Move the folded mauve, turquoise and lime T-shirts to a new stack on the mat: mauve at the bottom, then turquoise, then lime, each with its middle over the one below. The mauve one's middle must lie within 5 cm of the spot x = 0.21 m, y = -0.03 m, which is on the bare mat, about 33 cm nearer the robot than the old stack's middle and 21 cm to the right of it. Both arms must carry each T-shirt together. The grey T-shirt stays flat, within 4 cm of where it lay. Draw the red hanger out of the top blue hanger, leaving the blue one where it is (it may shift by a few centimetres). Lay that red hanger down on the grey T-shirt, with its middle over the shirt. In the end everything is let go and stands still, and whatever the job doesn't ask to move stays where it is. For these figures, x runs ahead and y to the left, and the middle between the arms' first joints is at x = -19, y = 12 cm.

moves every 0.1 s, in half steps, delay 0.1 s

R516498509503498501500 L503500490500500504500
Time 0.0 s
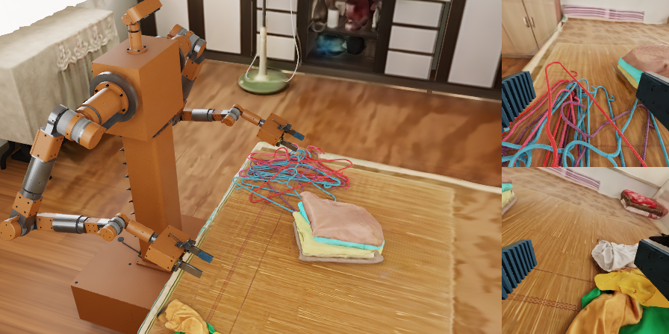C534 R466785534588534467477471407088e323768567 L551784710587536467466496406088e416780762

R535490519504498500500 L505498485500498511500
R570486538508496504491 L510494469499496520492
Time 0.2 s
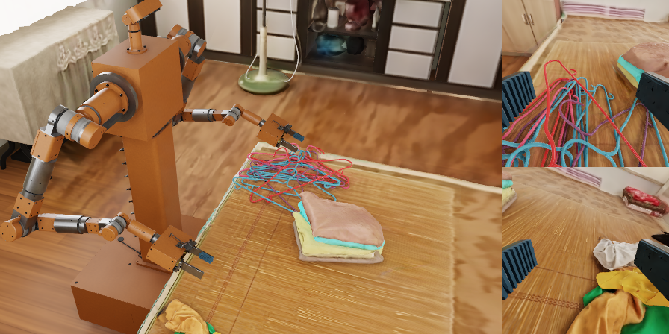C534 R468786535587537469478472406088e327770567 L551785709586540468467495406088e419781760

R597484556512492508491 L514492452495494527492
R613476563514490508489 L520488444494494530489
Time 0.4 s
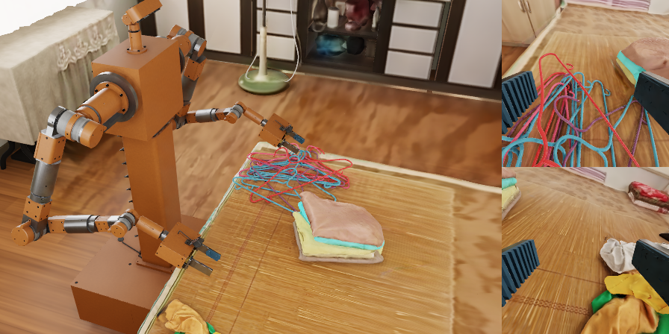C534 R478786541586543473482475405081e339776567 L552785704581549469470490405081e426782754

R620474565514490508492 L521484441494494530492
R623474568514490508490 L521482437495494532489
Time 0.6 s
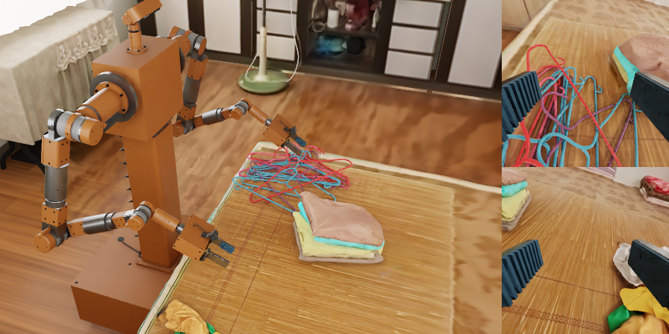C534 R490785548585549478487480403074e355781568 L554784698575558470474484405075e437783745

R624472565513492506492 L520488439495494534492
R623474568514492508489 L522484439495494532489
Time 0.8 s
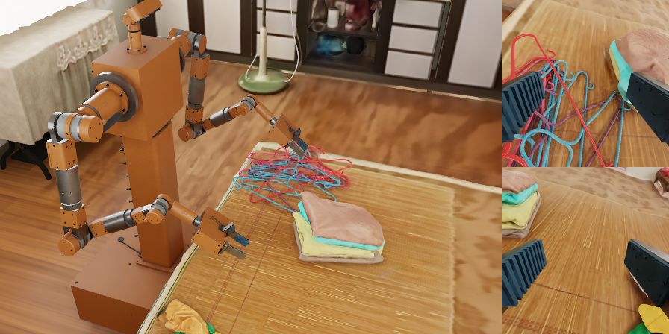C534 R502784555583553483491484402068e372783571 L555784691567568470478479405068e448782735

R622474570514490510492 L522484439495492532492
R624474570514490510490 L522484439495492532489
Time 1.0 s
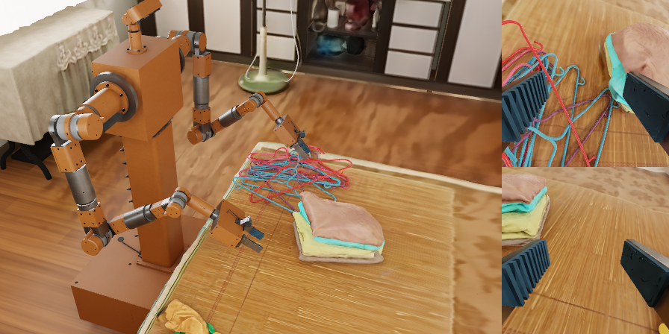C534 R514783562581558489495488401061e388782574 L557783685559575471484475404062e458779726

R624474570514490508492 L520484439493494532492
R622474570516490509489 L520484439493494534489
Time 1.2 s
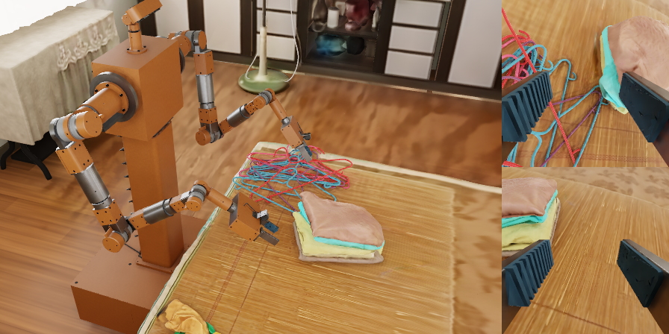C534 R527782570578562495499493400055e403779576 L559782678549581470489471405055e467775717

R619474569516492509492 L520484439495494534492
R615480564514492508491 L521492437496494529491
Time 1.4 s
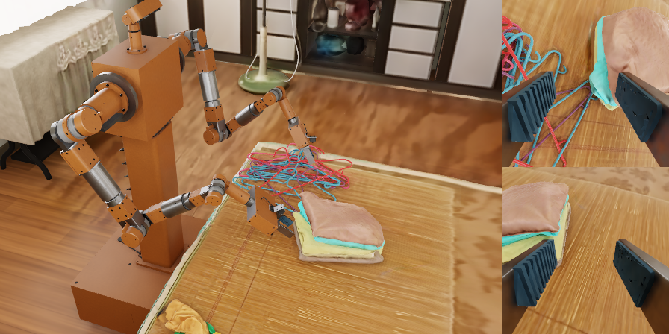C534 R539781577575566501503499400048e417774578 L561781671539587469496468405049e475769710

R613490563512492508493 L522500432496494529493
R595506557509494507500 L521512428498494524500
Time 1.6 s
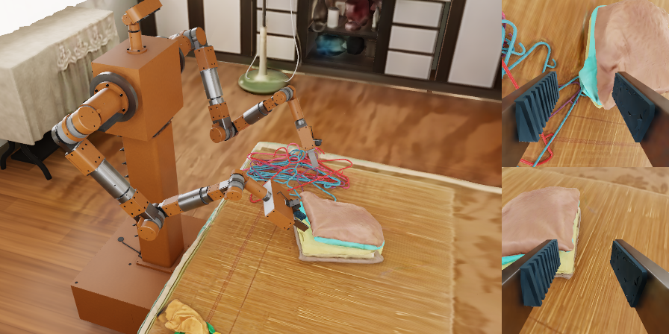C534 R550782583572569507506503400043e427768579 L563782664529590468502466406043e481763704

R587508551508494505500 L522520426499496520500
R562506535508496504500 L515518443499498513500
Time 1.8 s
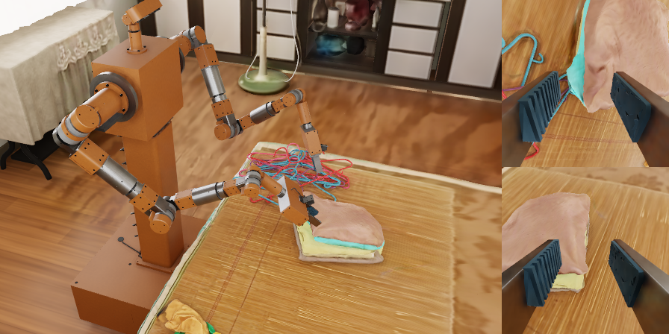C534 R560784589569571511508507401042e436762581 L565785654522592467506465406043e485757699

R541502523 L513508465500498506500
R521496509 L506504487
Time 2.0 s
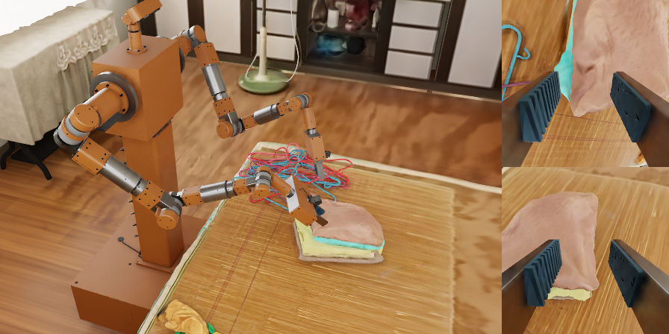C534 R563785591569572512509508401042e438760581 L566786651521592467507465406043e486756697

R506492504
R504492500
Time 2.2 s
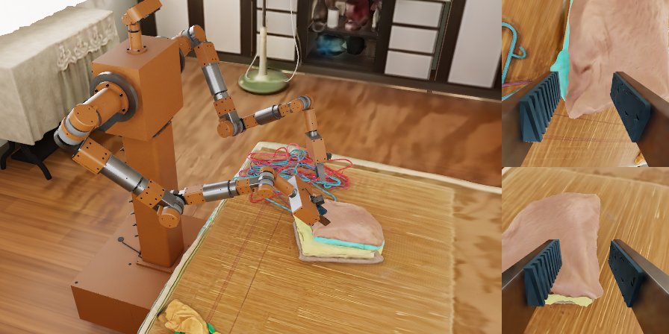C534 R564785591569571512509508401042e439759581 L566786650520592467507465406042e487755697

R505490502 L500500504
R504492500
R504492500
R503494501
R503496501
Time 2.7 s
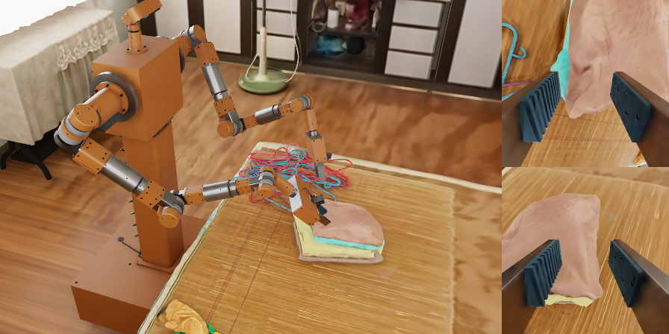C534 R564785591569571512509508401042e439759581 L566786650520592467507465406042e487755697

hold
hold
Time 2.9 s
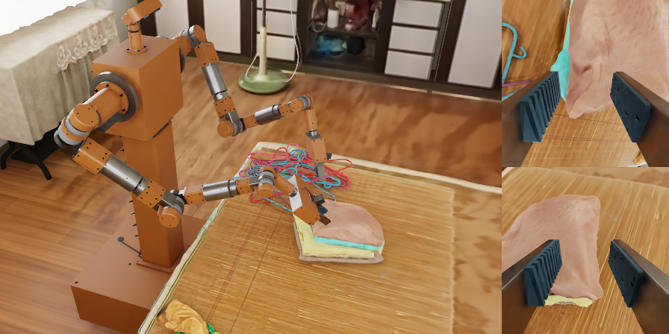C534 R564784592569571512509508401042e439759581 L566786650520592468508465406042e487755697

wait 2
R499506498500502504500 L499508496
R499510498499502509500 L496516495500504500500
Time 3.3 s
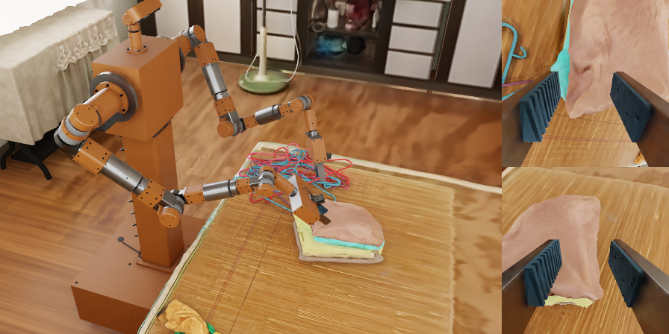C534 R564785591569572511508508401042e440759581 L567786650521592467508465406042e486755697

R499518496499502515500 L492534490500506500500
R498526494499506522500 L488548485500506500500
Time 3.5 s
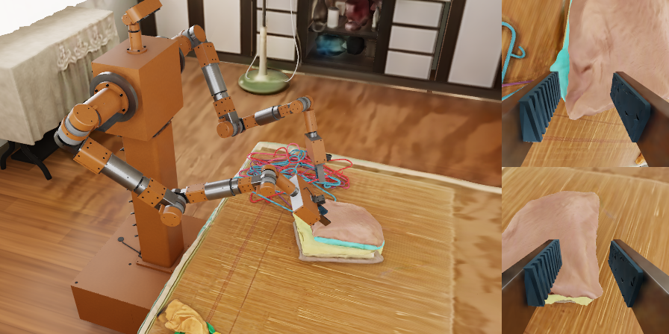C534 R564787591565576511507508401042e442756581 L566789649520592467506465406042e485756697

R505530496498506518500 L488556485501506502500
R511532500500502513500 L493554486501506502500
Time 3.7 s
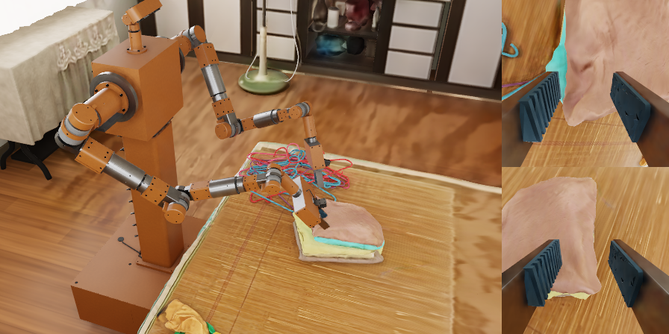C534 R564790590559580508503508400042e445753581 L565795647519592466504465406042e484758698

R511534500500500506500 L498544488e498512518
R511532502 L502536493e502510516
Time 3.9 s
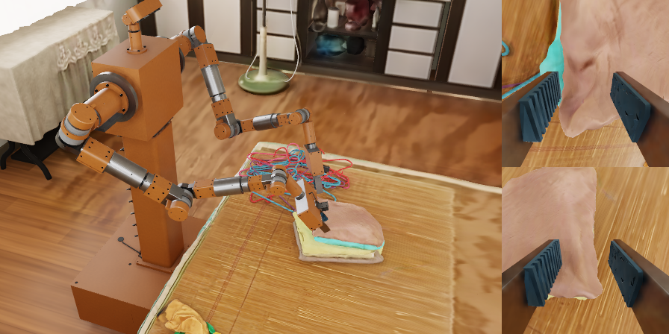C534 R565794590557582509503509400042e447752581 L564799646518592466502465406042e484759699

R509520501500500500460 L501526497500500500460
R503514501501500502460 L499514498500500500460
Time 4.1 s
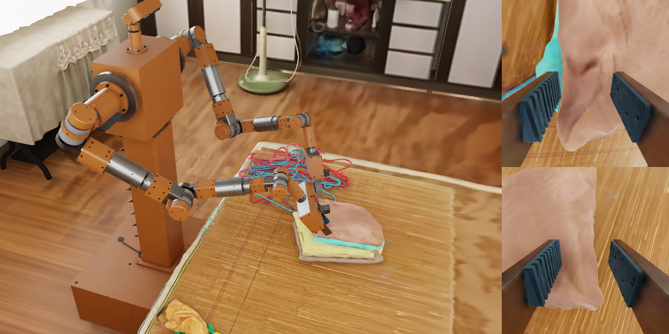C534 R566797591557582509503509400031e447751581 L565802645518592466502465406032e484759700

R503506501500500500468 L500506500500500500468
R501502502500500500480 L500502500500500500480
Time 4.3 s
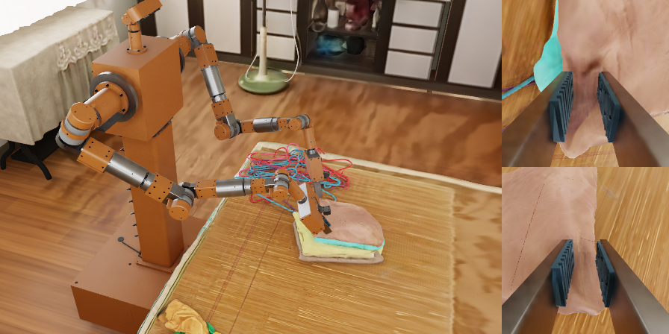C534 R567796590557581508503508400009e448751581 L565803646519592466502465406009e484760701

R498500501500500500491 L500500500500500500492
R500500500500500500491 L500500500500500500492
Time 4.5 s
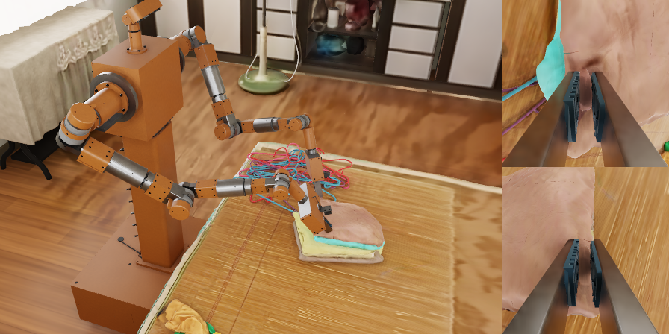C534 R567796590557582508503508400009e448751581 L565803646519592466502465406009e484760701

R500502500500500500491 L500500500500500500492
hold
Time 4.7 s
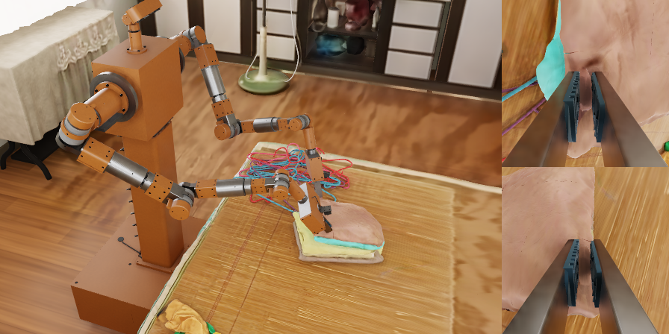C534 R567796590557582508503508400009e448751581 L565803646519592466502465406009e484760701

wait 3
R501492502504500500491 L499490498497500499492
R501484502511500500491 L501480497493500498492
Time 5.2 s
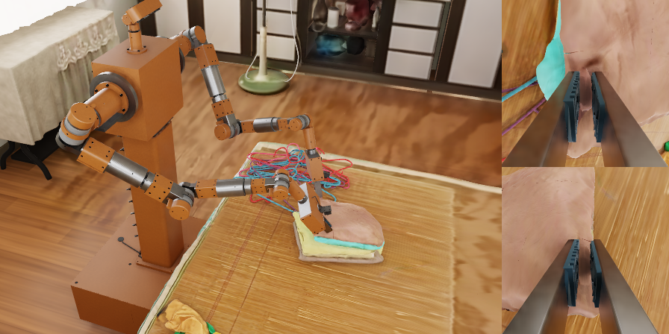C534 R567796590557582509503509400009e448751580 L565803646519592466502465406009e483760701

R497466503522500496491 L498458494488500496492
R493450505530500493491 L495440491483502494492
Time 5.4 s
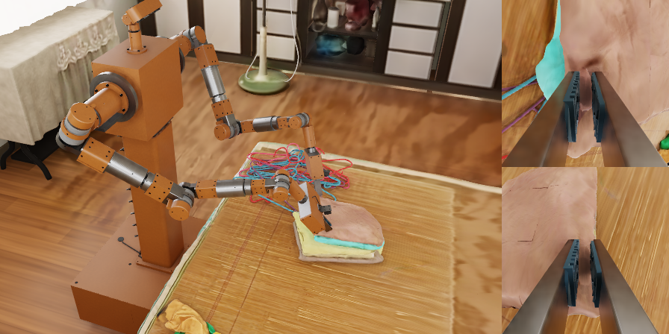C534 R567791591559579518503520402009e447751579 L565797646520590461503459409009e482761701

R471442498530502489491 L480426486483506487492
R453436494529504485491 L465420487487508483492
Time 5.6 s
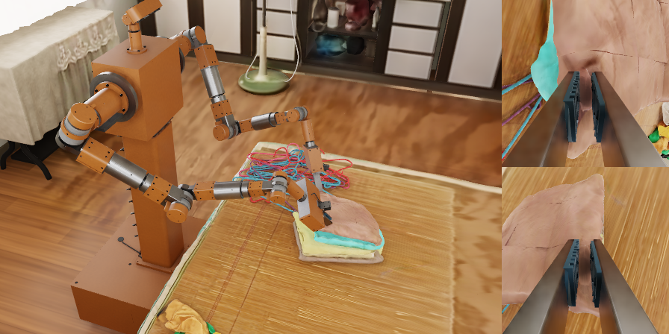C534 R565785592561575525503529404009e444754579 L563790644523587456499455411009e480761700

R426446485520508486491 L443434483493510488492
R401460481513512489491 L426446478496514489492e462520501
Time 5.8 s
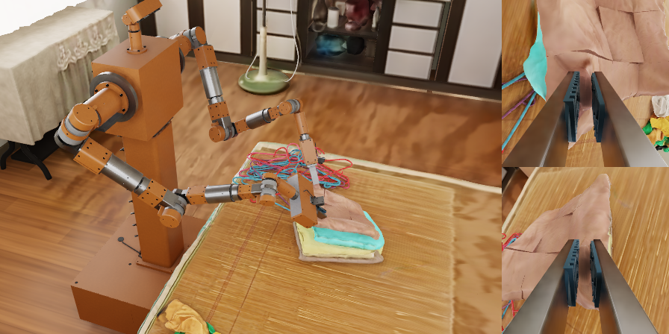C534 R554778590567568529502538408009e435762581 L555781642526584452492452413009e475763699

R384482481506514493491 L412472475498516494492e460524508
R371494479501518497491 L403490474499518498492
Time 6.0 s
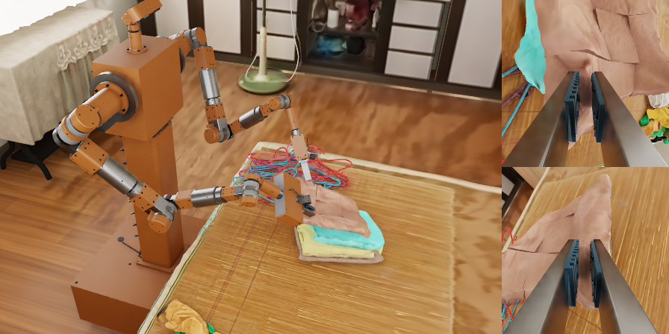C534 R545776588569566528499540408009e428767583 L548778640525583450487452413009e472765699

R366500479500518500492 L400498473499518498492
R367504481501518502491 L400498471500518500492
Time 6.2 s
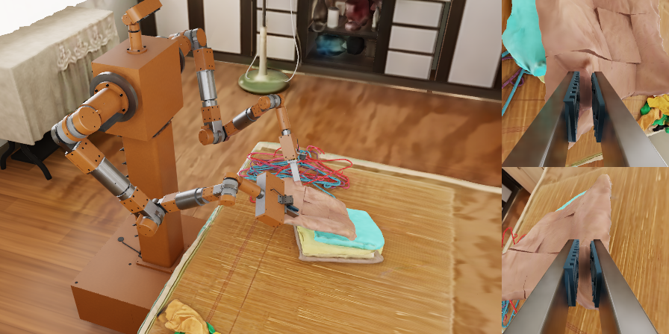C534 R527776586571566522491540409009e414774587 L535778636521583448479452415009e465768699

R366500477500518500491 L398498472500518500492e462520514
R368500478500516500491 L400500473500518500492e470522522
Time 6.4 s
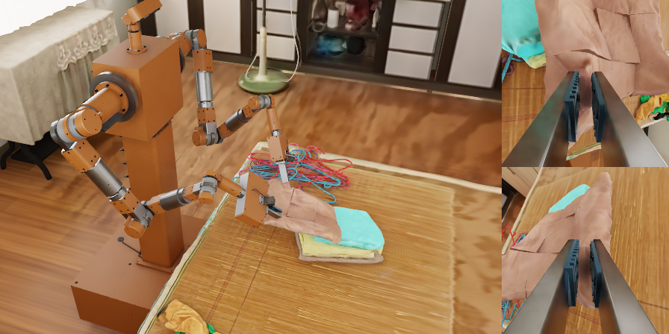C534 R516775584573566518486540409009e406777589 L527777633519582446475451416008e462769700

R366504479500518500491 L399504475500520500492
R371504479500518500491 L403502474500518500492
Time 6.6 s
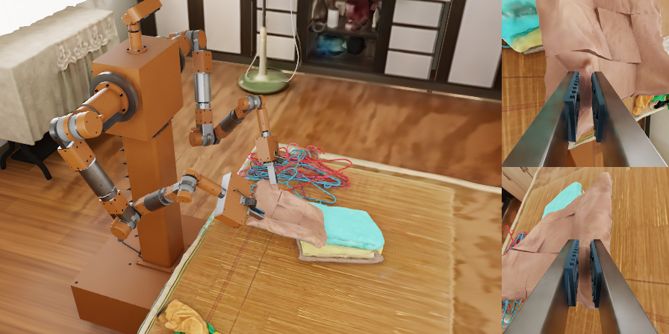C534 R499775581574566512478540411009e391780592 L513778630514583446468452418008e457771701

R386528480496514501492 L413524477502514499492
R398550482494512502492 L421546478501512497492e461526540
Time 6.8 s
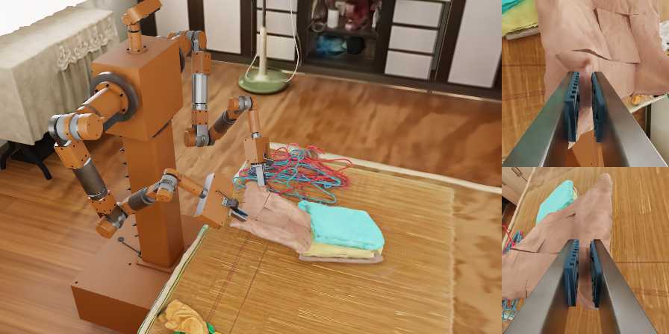C534 R490777579575566508475539412009e381781594 L507779628512583445465452420008e453773702

R414576487492508503491 L432574484505508496492e463532556
R427596486492506503492 L440594488507506495492
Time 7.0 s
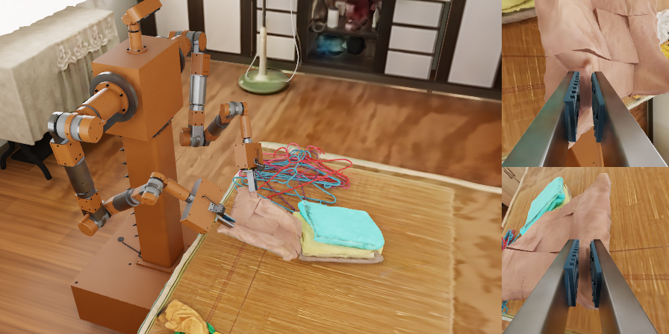C534 R481784577575566503472537411009e366780596 L500786625513583445461453420008e448776707

R428604488493506505491 L441600490508506497492
R428602490491506505491 L441600490508504497492
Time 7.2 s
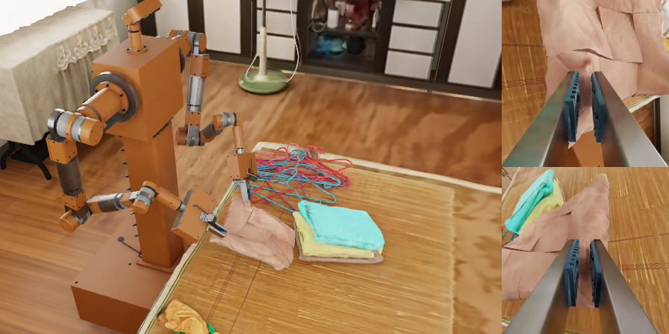C534 R474794575575566499469534411009e351777597 L494796624513584447459456420008e442778712

R433598491489506506492 L445596490509504495492
R437592491486506507491 L449590493511504494492
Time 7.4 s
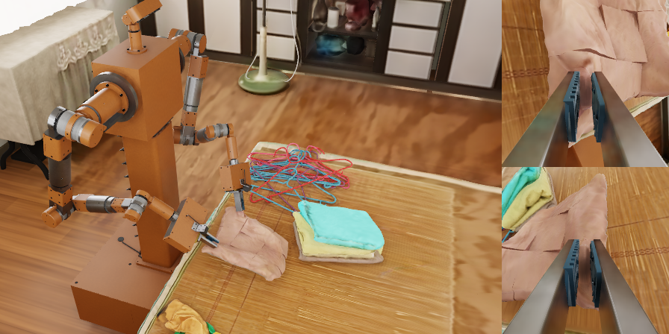C534 R466807574573568493466528410009e338772599 L487809622514585450457460419008e436780717

R450576493478506510491 L461572499517500494492
R463560492473506512491 L472558504523498492492
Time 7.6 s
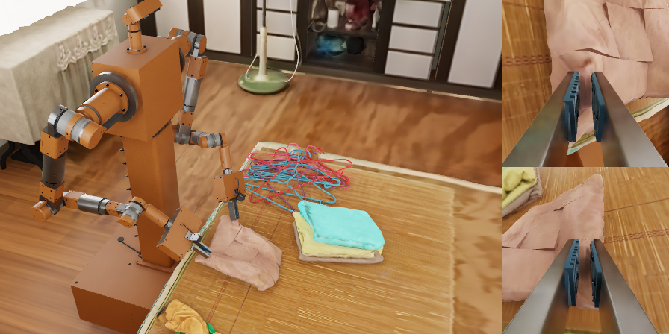C534 R461814573571570487463520409009e334770603 L483816623516588455456466417008e434780717

R471548496469506516492 L479546501522496490492e464490473
R478540498469508516491 L480540503524494489492e462486467
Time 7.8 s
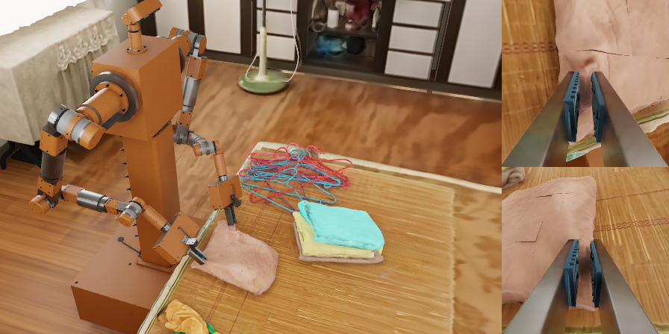C534 R459818572567571477461507408009e334767610 L482820622521590462456474414008e431779715

R486526503480506509491 L484528504517496494492
R490518502489504506492 L490518502509498497492
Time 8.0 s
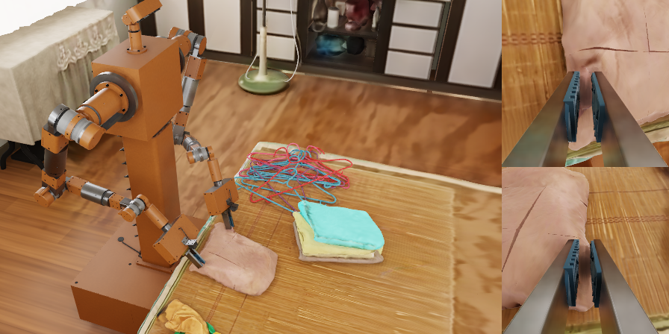C534 R457822572563571470460497408009e335764617 L480823622524592469456482412008e429778712

R496508500 L496508501
hold
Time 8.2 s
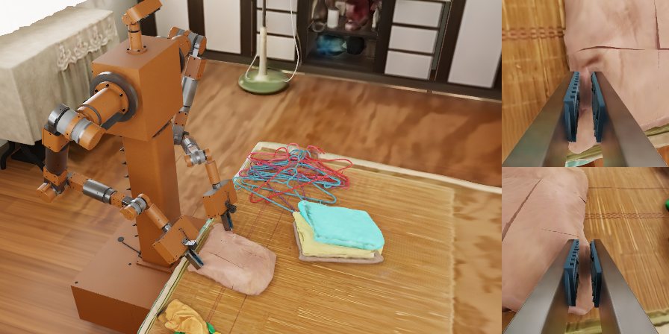C534 R456823572562571468460494409009e335763619 L479824623525592471456484412008e428778712

hold
hold
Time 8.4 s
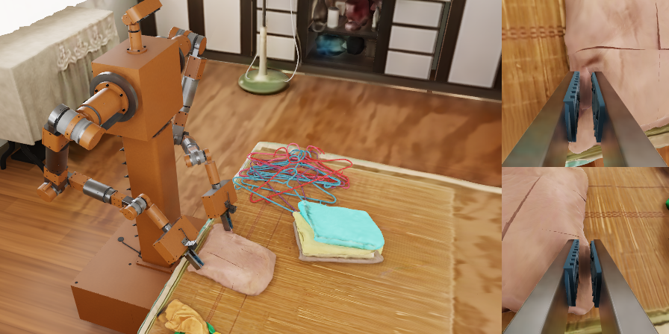C534 R457823572562571468460494409009e336763619 L479824623525592471456484412008e428778712

hold
hold
R500500500499500498508 L500500500500500500509
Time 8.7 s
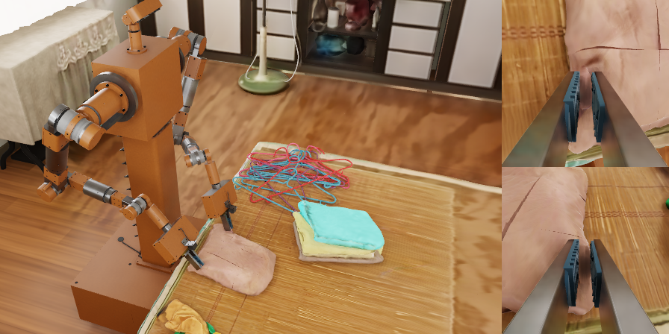C534 R457823572562571468459494409009e335763619 L479824623525592471456484412008e428778712

hold
hold
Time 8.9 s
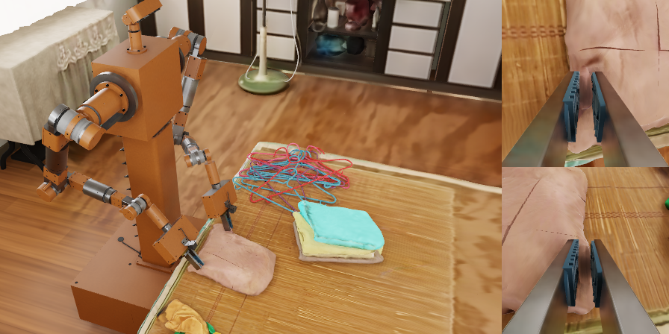C534 R456823572562571467458495409010e335763619 L479824623525592471457483411010e428778712

hold
hold
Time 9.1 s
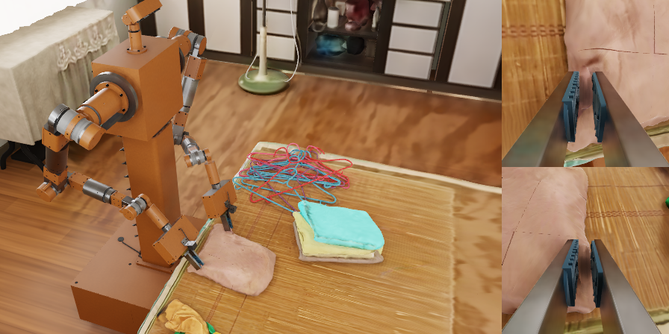C534 R456823572562571467459495409010e335763619 L479824623525592471457483411009e428778712

R498492501500500500527 L500492500500500500527
R496484501500500500527 L498484501500500500527
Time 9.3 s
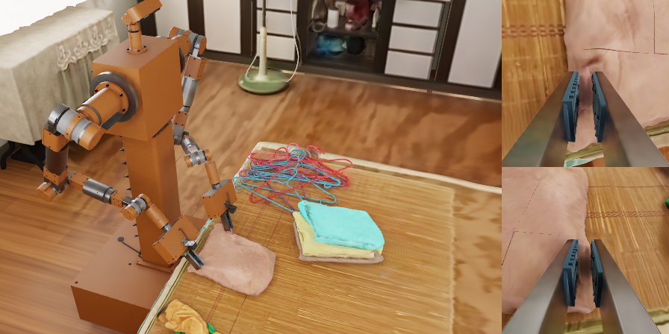C534 R456821572563571467458495409024e335763620 L479824623524593471458484411024e428778712

R503462503500498500523 L503462503500500500523
R508444505501498502511 L511446507500500500511
